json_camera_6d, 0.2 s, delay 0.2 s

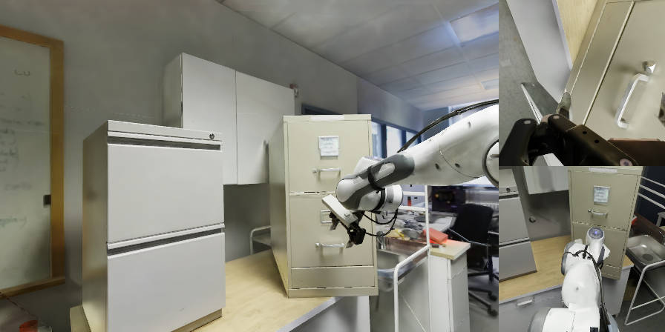R 343 274 916, -13 87 48, -37 -49 79, 83. Camera 531, -2 -100 3
{"arm": {"position": [0.343, 0.274, 0.916], "rotation": [-0.919, 0.074, -0.387, -0.370, -0.494, 0.787], "gripper": 0.083}}

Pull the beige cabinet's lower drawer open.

{"arm": {"position": [0.371, 0.261, 0.958], "rotation": [-0.991, -0.086, -0.104, -0.038, -0.560, 0.827], "gripper": 0.083}}
